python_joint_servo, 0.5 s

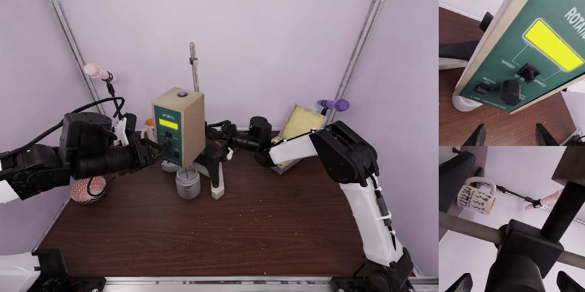R joints 34 130 83 47 -32 -113, 460 22 188, 41 91 -2, -35 18 92, 79. L joints -48 57 52 -23 -8 -46, 240 161 282, 69 -57 -45, -25 -76 60, 46. Camera -166 -3 641, 77 0 -63, 0 -100 0
right.servo_j([0.599, 2.277, 1.451, 0.820, -0.550, -1.977])
right.gripper.move(0.079)
left.servo_j([-0.845, 0.989, 0.915, -0.394, -0.136, -0.800])
left.gripper.move(0.046)

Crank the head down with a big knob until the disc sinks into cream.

right.servo_j([0.554, 2.162, 1.253, 0.888, -0.584, -1.965])
right.gripper.move(0.080)
left.servo_j([-0.904, 1.018, 0.771, -0.065, -0.333, -0.834])
